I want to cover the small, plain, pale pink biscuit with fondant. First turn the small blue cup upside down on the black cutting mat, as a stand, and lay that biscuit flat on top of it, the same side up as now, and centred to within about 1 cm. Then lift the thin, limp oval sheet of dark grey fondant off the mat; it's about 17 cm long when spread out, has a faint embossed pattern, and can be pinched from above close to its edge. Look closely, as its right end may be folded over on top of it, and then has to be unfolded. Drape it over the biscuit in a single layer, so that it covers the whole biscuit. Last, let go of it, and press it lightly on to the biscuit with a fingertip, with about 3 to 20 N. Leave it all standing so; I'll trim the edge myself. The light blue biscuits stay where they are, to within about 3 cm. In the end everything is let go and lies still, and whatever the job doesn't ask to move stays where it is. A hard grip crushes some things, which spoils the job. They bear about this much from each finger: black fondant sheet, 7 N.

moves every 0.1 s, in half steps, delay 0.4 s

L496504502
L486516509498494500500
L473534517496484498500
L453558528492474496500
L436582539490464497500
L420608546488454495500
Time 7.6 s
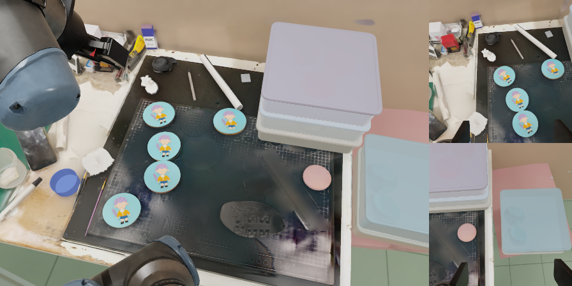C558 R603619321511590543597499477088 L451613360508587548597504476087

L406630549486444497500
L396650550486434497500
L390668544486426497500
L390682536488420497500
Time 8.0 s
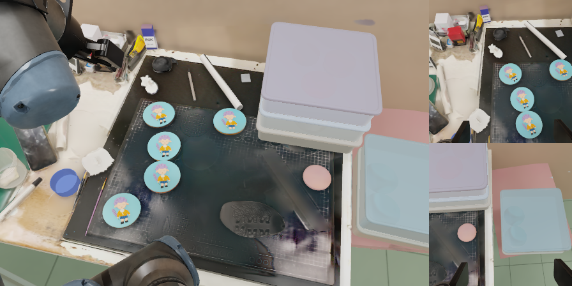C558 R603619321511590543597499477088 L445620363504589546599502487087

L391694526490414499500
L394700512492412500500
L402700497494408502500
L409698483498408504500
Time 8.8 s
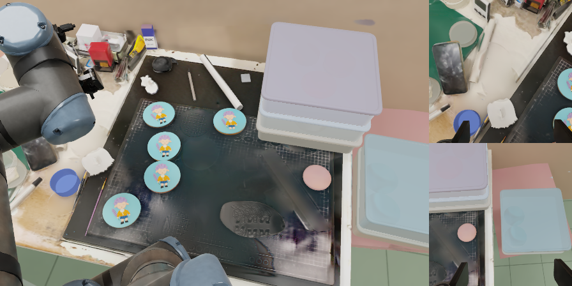C558 R603619321511590543597499477088 L420663371480593531586502551087

L458630428511424511500
L468612428511430511500
L474592429511438511500
L481574435511448511500
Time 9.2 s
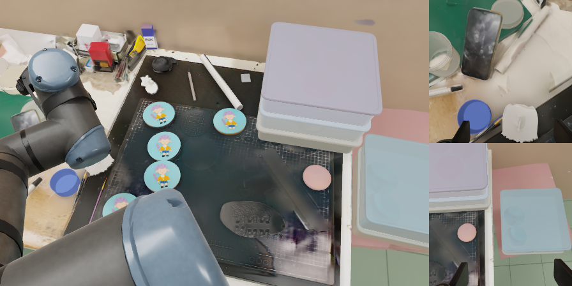C558 R603619321511590543597499477088 L411684365466591522562504579087

L487556445509458510500
L492540460506470508500
L495524474504482506500
L497514484504490504500
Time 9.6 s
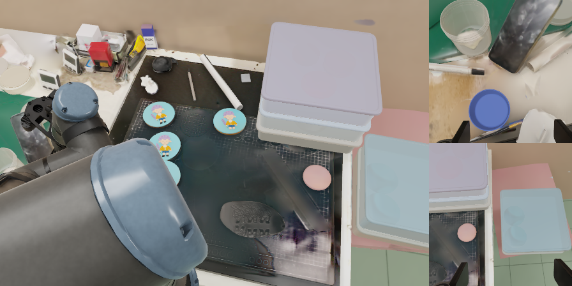C558 R603619321511590543597499477088 L407697357456589515537502593087

L498508492
L500504496
hold
hold
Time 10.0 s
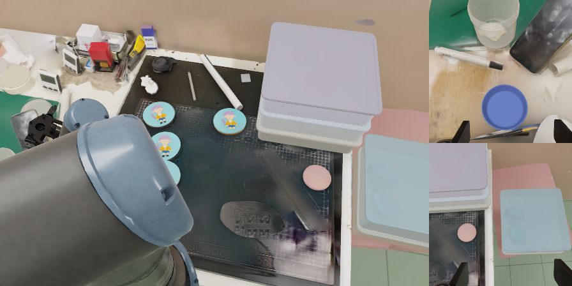C558 R603619321511590543597499477088 L406702352452587512525501597087

hold
hold
hold
R490506503500498502500 L492508502
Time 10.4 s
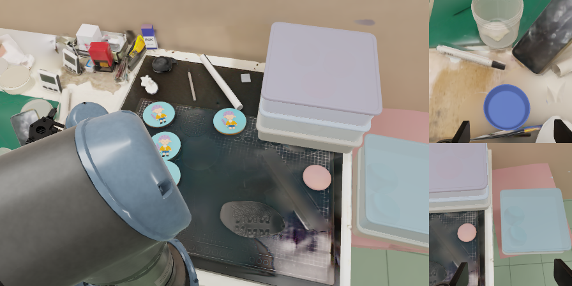C558 R603619321511590543597499477088 L406702352451586513525500597087

R480512505500498506500 L484514503
R470518508500496508500 L476522505
R464520510501496510500 L474524505
R460522510501496510500 L472528505
R459522512501496510500 L472530505
R459524512501494510500 L470532506
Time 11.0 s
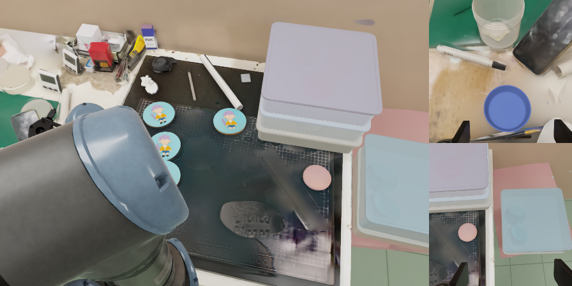C558 R602619322510590543597500477088 L405703352451586512524500597087

R460522510501494510500 L472530505
R458522510501494510500 L476534505
R458522510501494512500 L480536505
R459524512501496512500 L484538505
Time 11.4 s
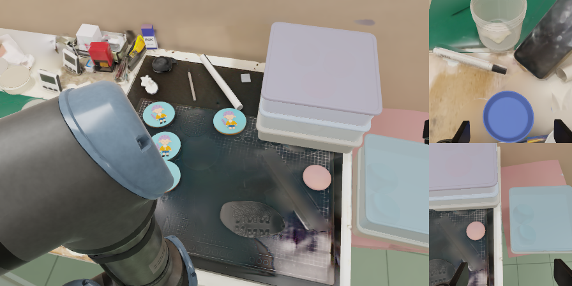C558 R598622323505590543598504479088 L401707353451586512524500597087

R461524512501496510500 L486538503
R459524512501496510500 L488540503
R459524512501496510500 L492542502
R457524512501494512500 L494544502
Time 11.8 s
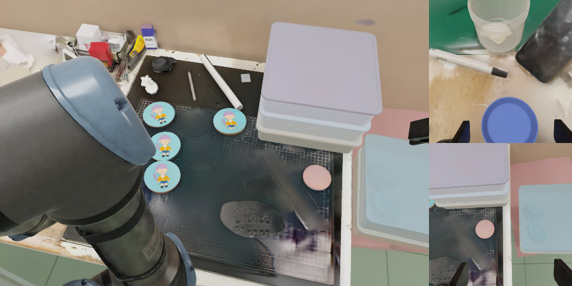C558 R593625324500590543598509482088 L398711353451586512524500597087

R458524510501494510500 L496542502
R458524510501494510500 L496530502498500500464
R458524510501494510500 L498520500498500500464
R459526512501496512500 L498510500500500500464
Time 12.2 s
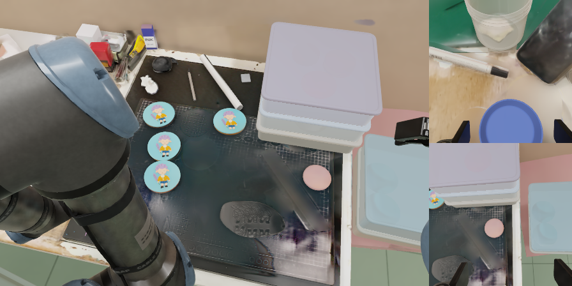C558 R588627326495590543598513483088 L397716354451586512524500597087

R461524512501496510500 L498504502
R459524512501496510500 L500502502500500500476
R459524512501494510500 L500502502500500498481
R459526512499494512500 L500502502500500498481
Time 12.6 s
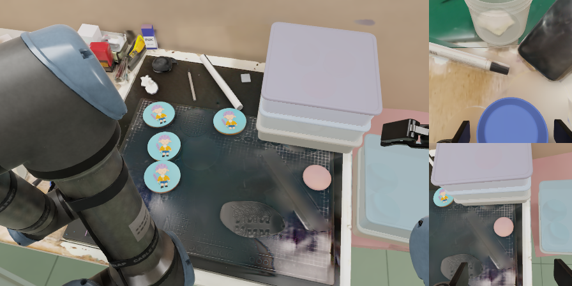C558 R583630327490589544597517486088 L397719353451587512524500597076

R460524510499494510500 L500500500500500498481
R458524510499494512500 L500490500
R458524510501496510500 L502480500
R457524512501496512500 L502472500
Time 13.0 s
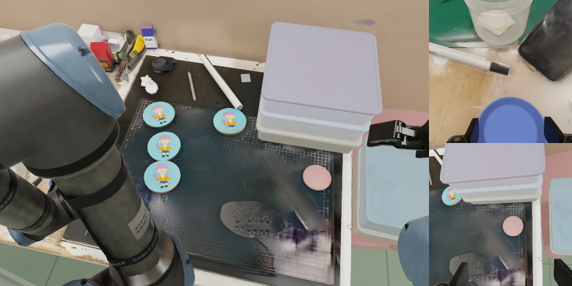C558 R578633328486589544597522487088 L397719354451586512524500597071

R459524512501496510500 L500466502
R461524512501496510500 L506462502498500494490
R462524510501496510500 L514460501495502486490
R462522510501494510500 L520458501495502480490
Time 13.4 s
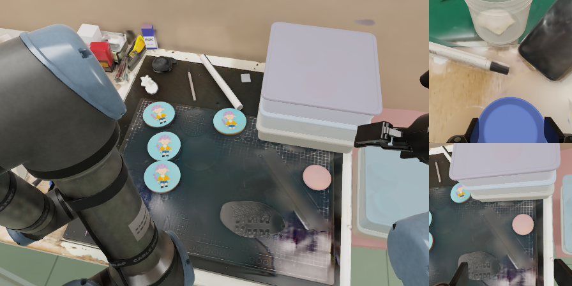C558 R574635329481588543596526489088 L397719354452587512524500597071

R462522510501494510500 L524458501493502476490
R468518508500496508500 L522464501495500478490
R466520508500496508500 L524464501493500478490
R466520508500496508500 L528464499493500476490
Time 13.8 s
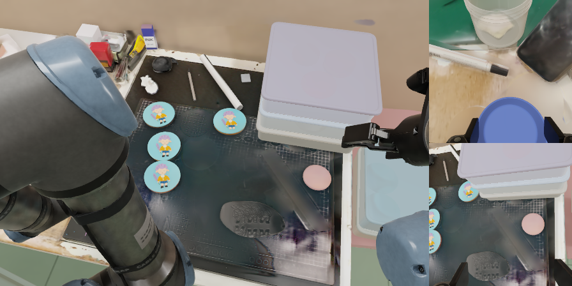C558 R569638331477587543595530491088 L398715354454588511524500597071

R464520510501496510500 L530462498493500474490
R462522510501496510500 L532460498493500472490
R468518508498496508500 L528466501495500476490
R468518508498496508500 L530470500493502476490
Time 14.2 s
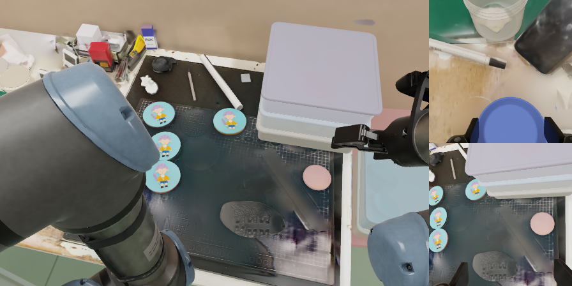C558 R565640332473586543594533493088 L400711354463593509525501597071

R468520508498496508500 L534472500493502476490
R466520510500496508500 L538474500493502474490
R464522510501496510500 L542474500493500472490
R468518508500496508500 L536478500495500476490
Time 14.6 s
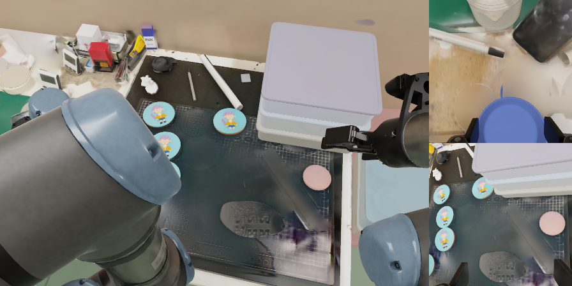C558 R561643333469585543593537494088 L404707353473596506525501597071

R468518508500496508500 L538480500493500476490
R466518508500496508500 L540482500493500476490
R464520510500496508500 L544482500493502474490
R464522510501496510500 L546482500493502472490
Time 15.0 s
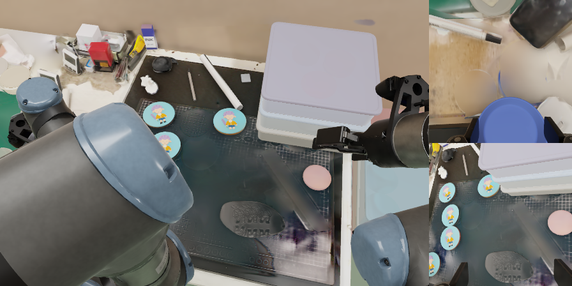C558 R557645334465584542591540496088 L409704353485599502525502597071

R468518508500496508500 L540484500495502476490
R468518508500496508500 L540486500493500476490
R468520508500496508500 L542486500493500476490
R466520510500496508500 L544488500493500474490
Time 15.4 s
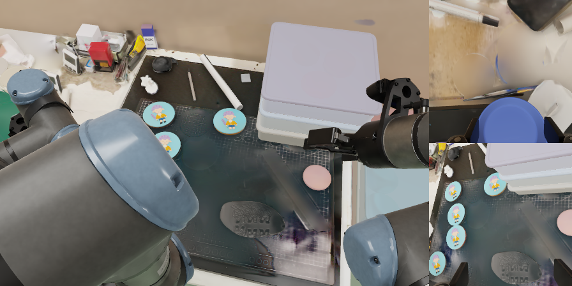C558 R553647335461582542590543498088 L414702353496600499526502597071

R464522510501494510500 L548488499493500472490
R468518508500496508500 L540490500493502476490
R468518508498496508500 L542490500493502476490
R468520508498496508500 L542490500493502476490
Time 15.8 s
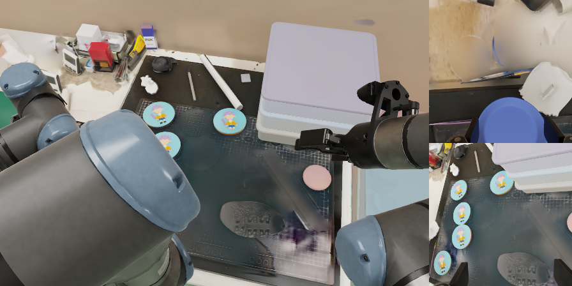C558 R550650336458581541589546499088 L419700353506600496526502596071

R466520508498496508500 L546490500493500474490
R464522510501496510500 L548490499493500472490
R468518508500496508500 L540492500493500476490
R468518508500496508500 L542492500493500476490
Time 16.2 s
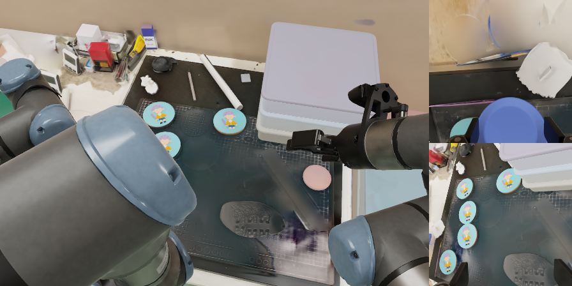C558 R546652337454579541587550501088 L425699353517598493527503596071

R466518508500496508500 L542492500493502476490
R464520508501496510500 L546492500493502474490
R462522508501496510500 L548490499493502472490
R468518508500496508500 L542492500495502476490
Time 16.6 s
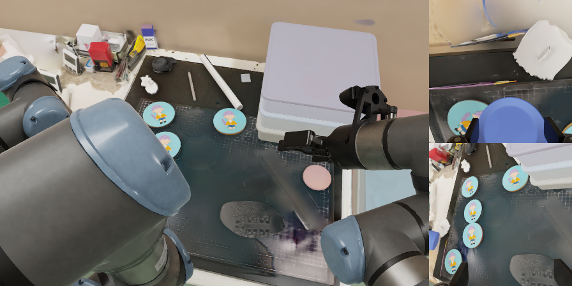C558 R542654338451578540585553502088 L430698353527596490527503596071

R468518508500496508500 L542490500493500476490
R468518508500496508500 L542490502493500476490
R466520508500496508500 L546490502493500474490
R464522508501494510500 L548490501493502472490
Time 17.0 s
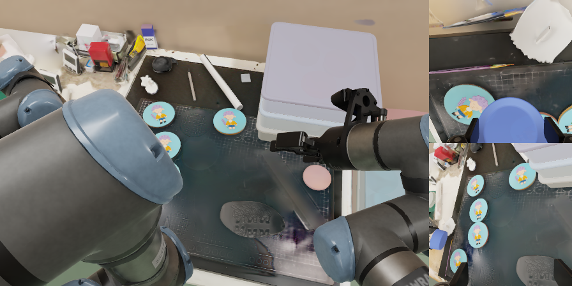C558 R538656339448576539583556503088 L436698353537592486528503596071

R468518508500496508500 L542492500493502476490
R468518508500496508500 L542492500493502476490
R468518508498496508500 L544492500493502474490
R466520508498496508500 L546490500493500474490
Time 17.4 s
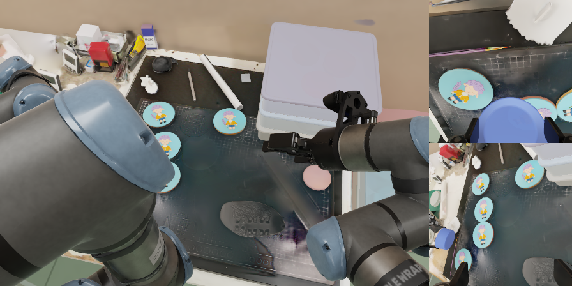C558 R534658340444574539581558505088 L441697353547587484528503596071

R464522508499494510500 L548490499493500472490
R468518508500496508500 L542490500495500476490
R468518508500496508500 L542490500493500476490
R468518508500496508500 L542490500493502476490
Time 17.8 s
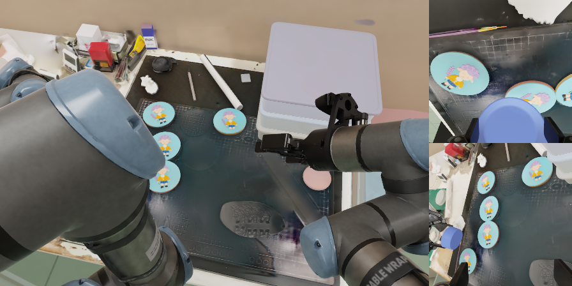C558 R531660341442572538579561506088 L445696353554582481529503596071

R466520508500496508500 L546490500493502474490
R464522508501496510500 L548490499493502472490
R468518508500496508500 L542492500493502476490
R468518508500496508500 L542492500493502476490
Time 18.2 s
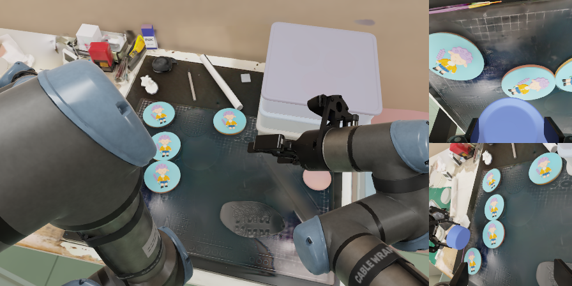C558 R527663342438569537576564508088 L451695353564574478529503596071

R466518508500496508500 L542492500493500474490
R466520508500496508500 L546490502493500474490
R464522508501496510500 L548490501493500472490
R468518506500496508500 L540490500495500476490
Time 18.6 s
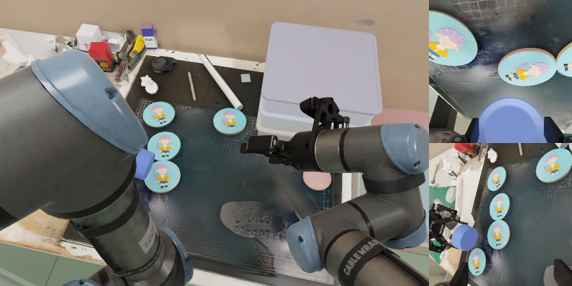C558 R523665344435567536574567509088 L457694353571566476530503595071

R468518506500496508500 L542490500495502476490
R468518508498496508500 L542490500493502474490
R466520508499494510500 L546490500493502474490
R464522508499494510500 L548490499493502472490
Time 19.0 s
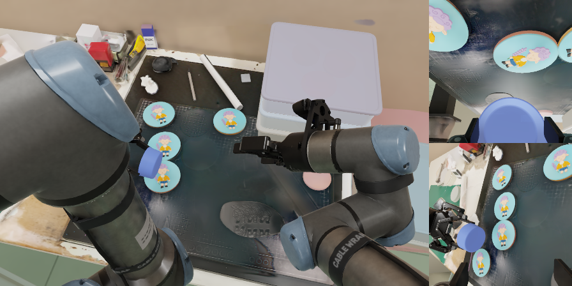C558 R519667345432565535571569510088 L462693353578557474530502595071

R468516508500496508500 L540492500493500476490
R468518508500496508500 L542492500493500476490
R466518508500496508500 L542490500493500476490
R464518510500496508500 L546490500493502474490
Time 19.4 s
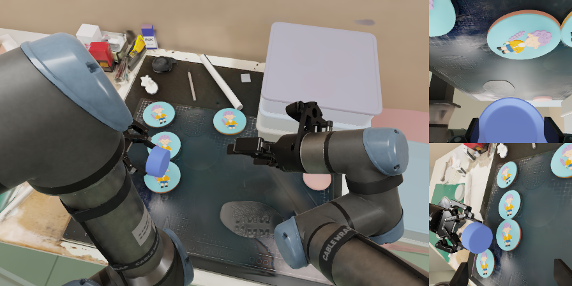C558 R515670345429562533569572511088 L467692353583547472531502595071

R462520510501496510500 L548490499493502472490
R468516508500496508500 L540492500493502476490
R470516508500496508500 L540492500493502476490
R470514508500496508500 L538492500495500478490
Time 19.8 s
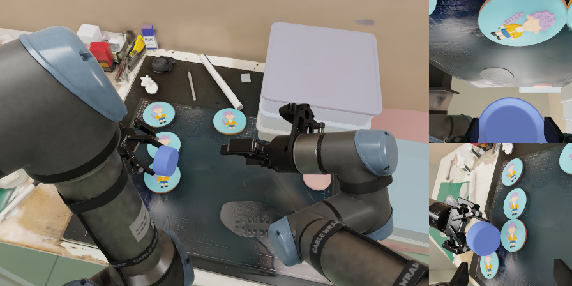C558 R511672346427560532566574513088 L472691353588538471531502595071

R472514507500496508500 L536492500495500478490
R472514507500496508500 L536492500495500478490
R474514507500496506500 L532492500495500480490
R476512507500496506500 L530492500495502482490
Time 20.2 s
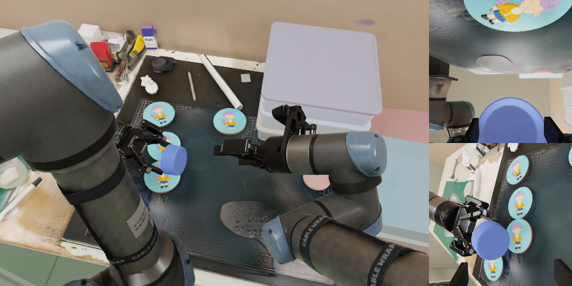C558 R508674347424557531563576514088 L477690353591527469532501595071

R478510505 L526494501495502484490
R480510505 L524494501495502486490
R482508503500498504500 L522494499497500488490
R484508503 L520496499497500488490
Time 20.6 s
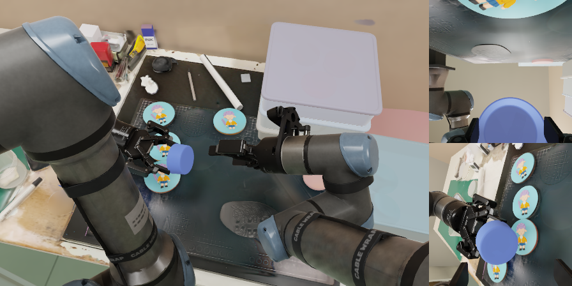C558 R505676348422555530561578515088 L481689353593518469532501595071

R484508503500498504500 L518496499497500490490
R486508503 L518496499497500490490
R486506503 L516496499497500490490
R488506503500498504500 L514496499498502492490
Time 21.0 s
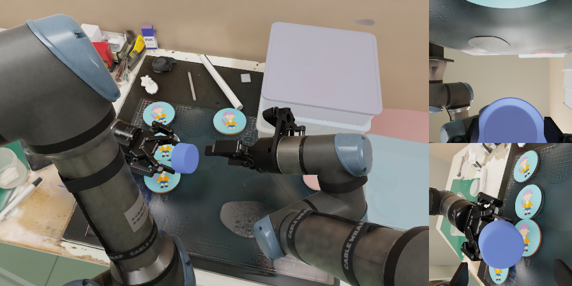C558 R502677349421554530559579515088 L484688353594512468532501595071

R488506503 L514496499498502492490
R490504503 L512496499498502494490
R490504503 L512498499500500494490
R492504502 L510498499
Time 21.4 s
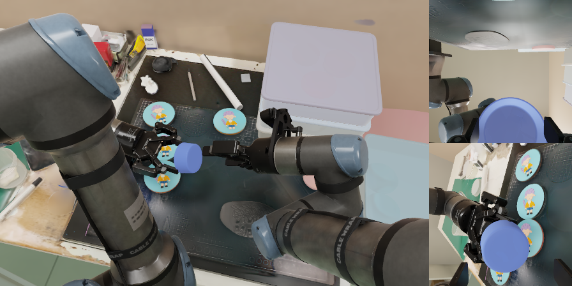C558 R501677349420553529559580516088 L486688353594509468532501595071

R492504502500500502500 L510498499500500494490
R492504502 L510498499
R492504502 L510498499498500494490
R492504502500498502500 L508498500
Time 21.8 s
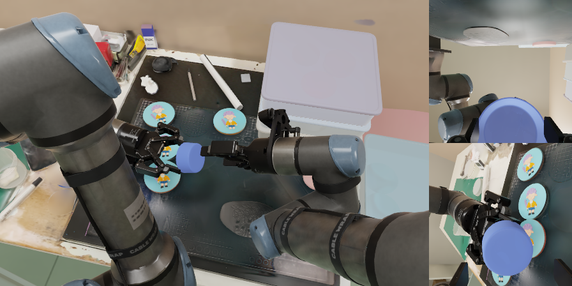C558 R500678349420552529557580516088 L487688353594505468532500595071

R492504502 L508498500498500494490
R492504502 L508498500
R492504502500498502500 L508496500
R492504502 L510496499500502496490
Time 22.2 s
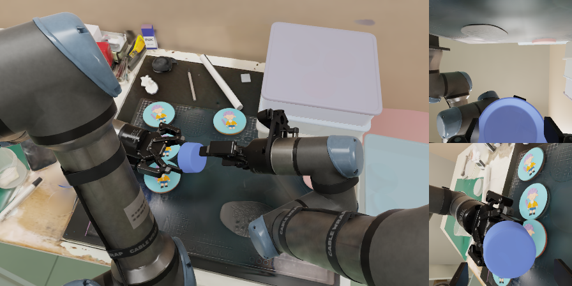C558 R499678350419551529557581516088 L488687353595503468532500595071

R494502500 L508498500
R494502500 L506498500
hold
hold
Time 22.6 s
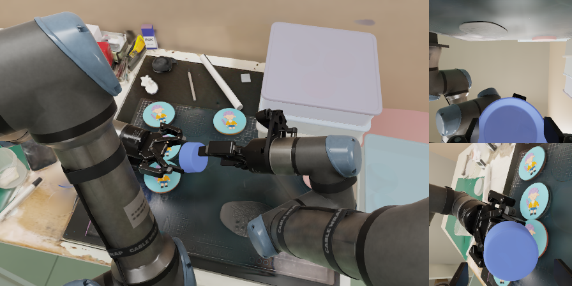C558 R499679350419551528556581517088 L489687353595501468532500595071

hold
hold
hold
hold
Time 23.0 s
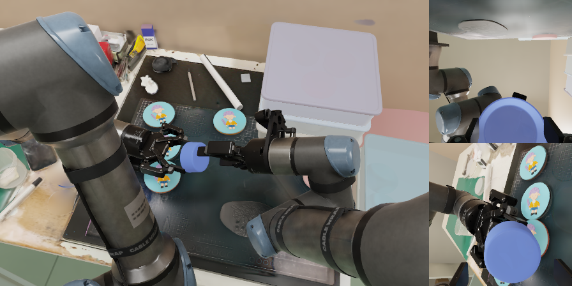C558 R498679350418551528556581517088 L490687353594500467533500594071

hold
R494506504
R487514511
R485518513
R477522515
R473524515
R473522513
R469522514
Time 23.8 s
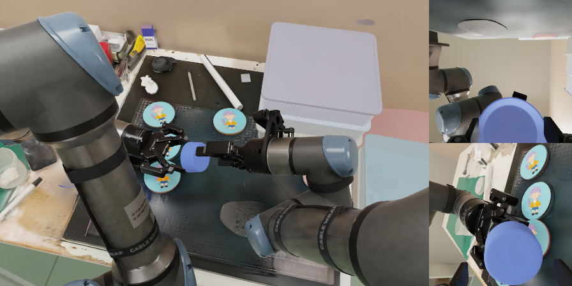C558 R497680350418550528556581517088 L490687353594500467533500594071

R467522514
R471520512
R478516509500500502463
R486510505500500502463
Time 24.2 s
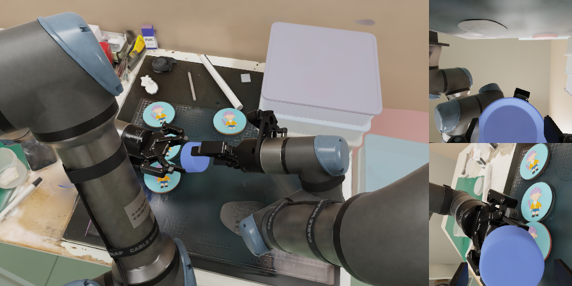C558 R494683352418550528556581517088 L490687353594500467533500594071

R492506502500500500463
R496502502
R498502500500500500473
R498500500500500500476
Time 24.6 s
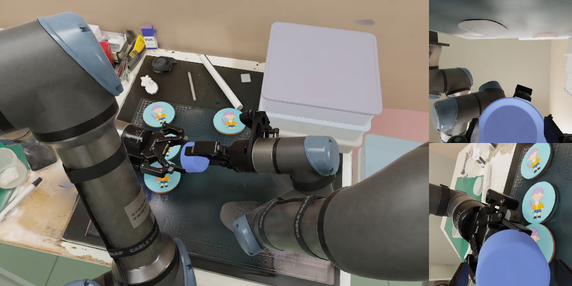C558 R490685354418550528556581517088 L490687352594500467533500594071

R498500500500500500476
R498500500500500500476
hold
hold
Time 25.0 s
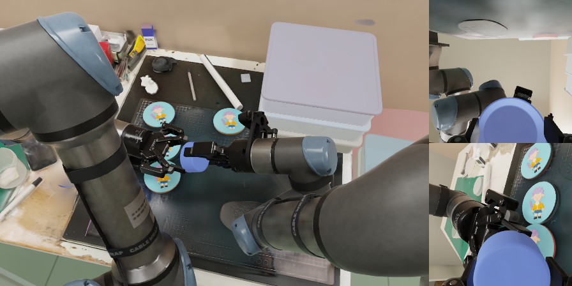C558 R490685354418550528556581517074 L490687353594500467533500594071

hold
hold
L500500500500500500517
L500500500500500500517
L500500500500500500517
L500500500500500500517
L502500500500500498515
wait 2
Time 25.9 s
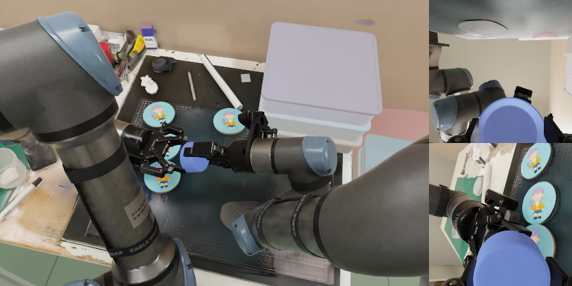C558 R490685354418550528556581517074 L490687353594500467533500594072

hold
hold
hold
hold
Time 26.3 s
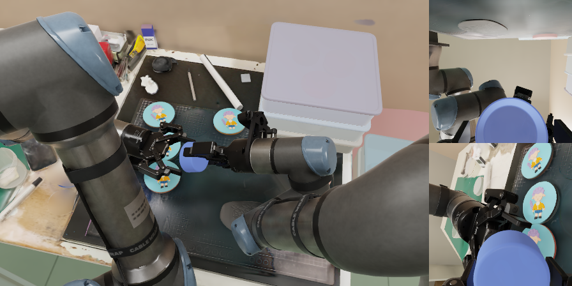C558 R490685354418550528556581517074 L490687352594500467533500594087

hold
R512494497 L488500505
R522488493 L476500507
R530482490 L465500512
R537476486498500494490 L463500512508506508500
R539476486495500486490 L464500510519514513500
R535478488495500484490 L472502507521516515500
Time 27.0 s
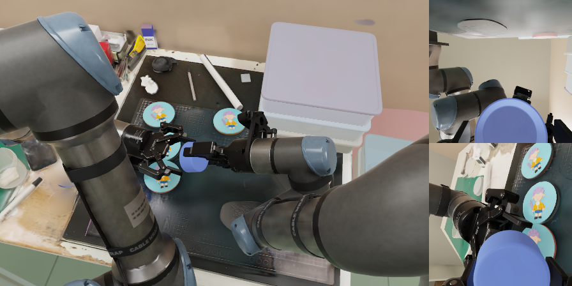C558 R490685354418550528556581517074 L490687353594499467533500594087

R538488490493500480490 L474502507529522520500
R542498492493500476490 L476502505533524522500
R536502494493500480490 L478502505531522520500
R538510496493500478490 L480504501533524520500
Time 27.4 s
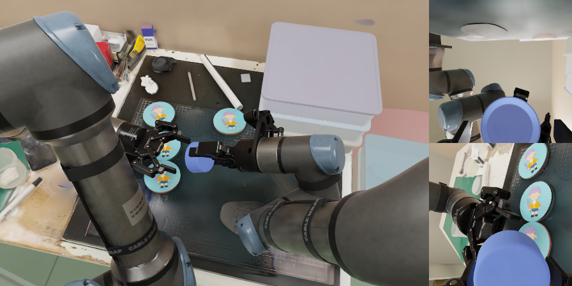C558 R494683352420553527558580516074 L485687354593504464536497593087

R540516498493500476490 L480508497535524522500
R534516500495500480490 L482508497531522518500
R534518502493500478490 L484512493533524520500
R536522502493500476490 L485514489535526522500
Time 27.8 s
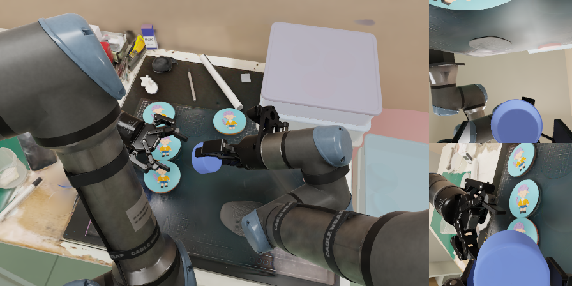C558 R499683351425561525565575513074 L483688355589516457545488588087

R532518502493500478490 L489514489531522520500
R532522502493500478490 L491516486533524520500
R534524504493500476490 L491516484533524522500
R530520502493500480490 L493514486531522518500
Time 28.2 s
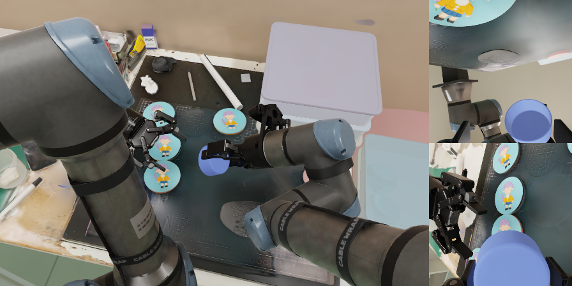C558 R503685351431568523572569511074 L481689354582529451555481581087

R532522504493500478490 L493516486533524520500
R532524504493500476490 L493516484535526522500
R530522504495500478490 L493514486531522520500
R530524504493500478490 L493516484533524520500
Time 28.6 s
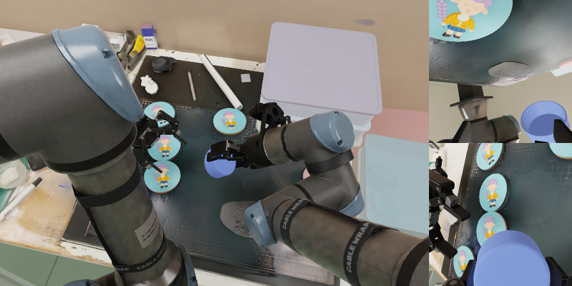C558 R507689352438575521578562509074 L480691352574543449564476572087

R532524504493500476490 L495516484533524522500
R528522503493500480490 L495514486529522518500
R530524502493500478490 L495516486531524520500
R530524502493500476490 L495516486533524522500
